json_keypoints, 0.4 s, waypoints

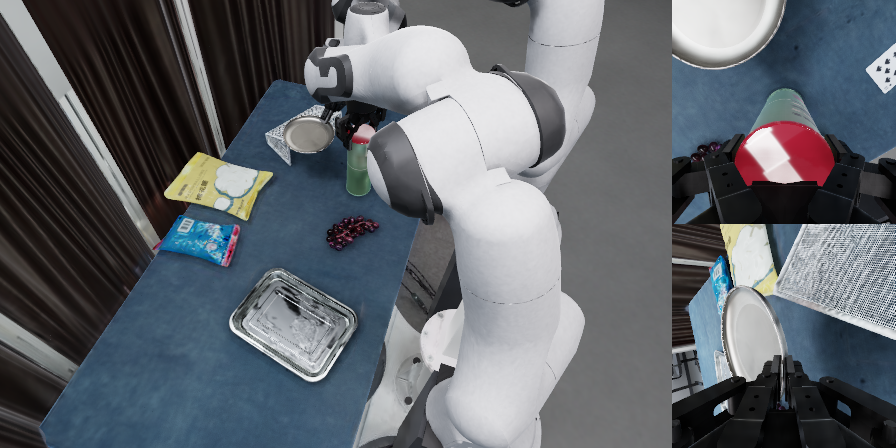R 510 -327 145, 23 73 -65, -19 -62 -76, 3. L 388 -241 183, -1 1 -100, -55 -83 -1, 64. Camera 170 524 965, 20 -53 -82, -94 -35 0
{"right": {"points": [482.5, -414.3, 222.8, 512.2, -319.7, 154.3, 507.7, -334.1, 136.4]}, "left": {"points": [389.0, -242.7, 303.2, 364.8, -276.1, 182.9, 411.3, -205.8, 183.6]}}

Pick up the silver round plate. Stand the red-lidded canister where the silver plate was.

{"right": {"points": [482.3, -414.4, 223.1, 511.7, -320.8, 153.3, 507.9, -333.1, 138.0]}, "left": {"points": [391.8, -248.3, 296.7, 362.9, -292.2, 176.7, 420.5, -204.4, 176.6]}}
